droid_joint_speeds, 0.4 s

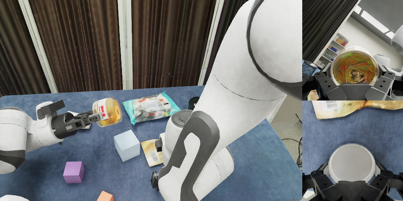R joints 18 10 4 -167 -12 177 -22, 289 -106 12, 0 0 -100, 21 -98 0, 83. L joints 46 35 -27 -137 -74 81 84, 421 108 222, 8 -94 34, -83 12 54, 81. Camera -57 -3 722, 73 -5 -68, -4 -100 3

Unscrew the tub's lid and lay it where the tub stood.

[0.01, 0.01, -0.01, 0.01, 0.00, 0.00, 0.01, 0.45, 0.00, 0.00, 0.00, 0.00, 0.00, 0.00, 0.00, 0.52]
